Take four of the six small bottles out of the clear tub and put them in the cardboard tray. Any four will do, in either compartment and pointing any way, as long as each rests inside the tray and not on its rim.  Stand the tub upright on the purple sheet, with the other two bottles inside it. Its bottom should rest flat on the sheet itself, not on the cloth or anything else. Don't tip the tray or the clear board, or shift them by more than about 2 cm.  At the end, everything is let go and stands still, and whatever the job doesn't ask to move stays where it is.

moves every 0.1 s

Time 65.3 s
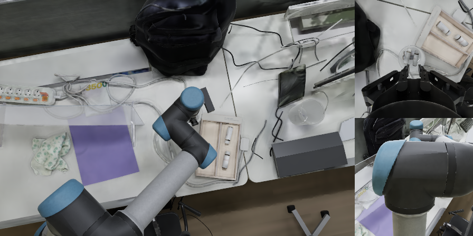C584 R511808288499600497533497406027

R481497516504512499500
R487497511502508500500
R494498505501503500500
R497498503
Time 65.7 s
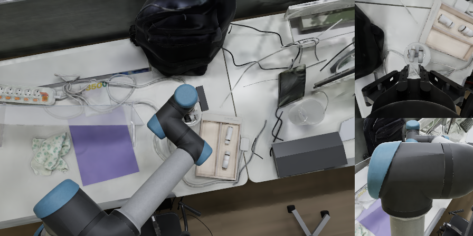C584 R507807292499600499524500403027

R498499501
R498499501
hold
hold
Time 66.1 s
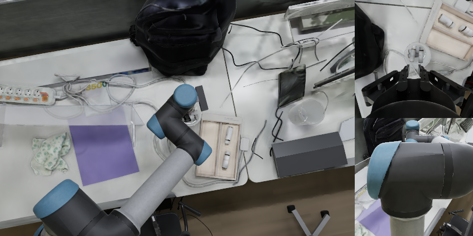C584 R506807292499600500524500403027

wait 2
R502504501502501500500
R504508501503503500500
R509520503507507501500
R513531504509509501500
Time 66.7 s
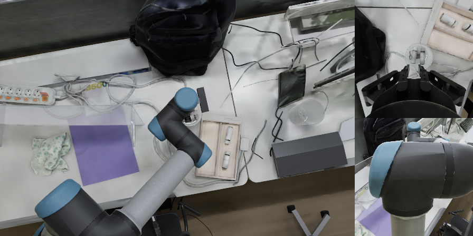C584 R507809293500600504521504402027

R515542505511511502500
R515545505510511503500
R510542502506507503500
R505538500502503501500
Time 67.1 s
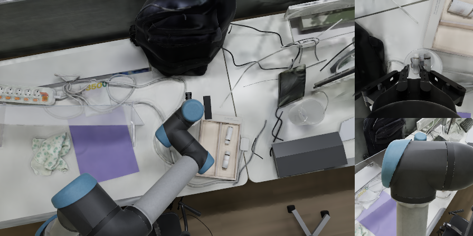C584 R513824295499598517508517402027

R501528498
R501521498
R500512497
R500508497
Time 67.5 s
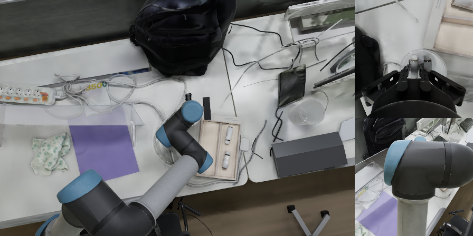C584 R513830295499598517508517402027

R500505497
R500505498
R501504498500500501472
R501502498500500501472
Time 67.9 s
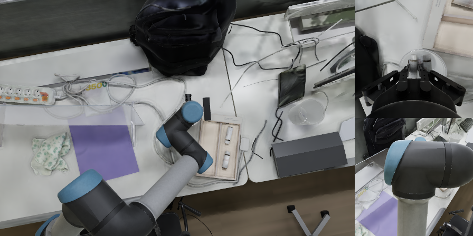C584 R513831295499598517508517402027

R500501499500500501473
R499501499499500500478
R500501499500500500478
R500501499500500500478
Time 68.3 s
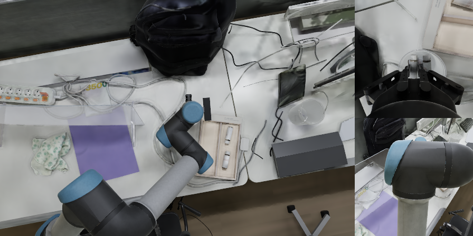C584 R513831295499598518508518402021

R500494499
R499487498
R500467497
R502452496
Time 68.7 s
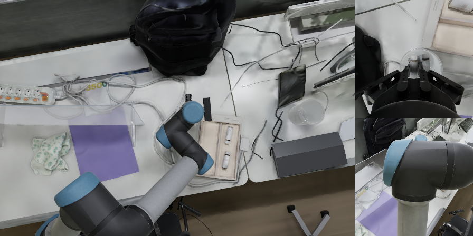C584 R512824294498598517508517402021

R505446490499497499490
R507451485499493498490
R513470470498481496490
R519486458497472495490
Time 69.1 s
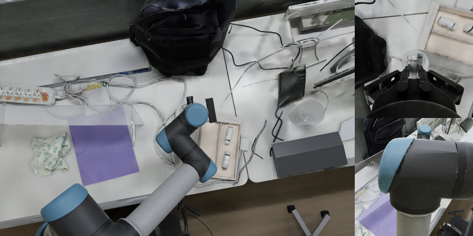C584 R515810286498599515523515404021

R525502439495460494490
R528506431494455494490
R530508425494451495490
R531508426494451495490
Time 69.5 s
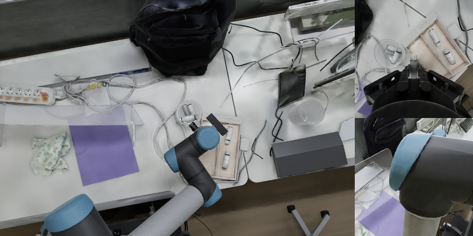C584 R525813261499600506573506432021

R528511432495455497490
R524513439495459497490
R516525460496473499490
R511534475498483499490
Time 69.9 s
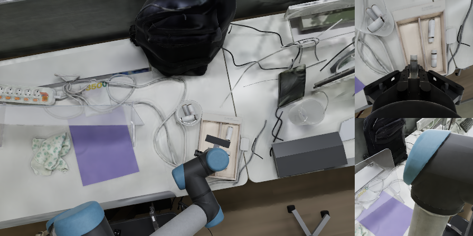C584 R533821241500600500596501471021

R505540491499494500490
R502538495
R500529499
R500521500
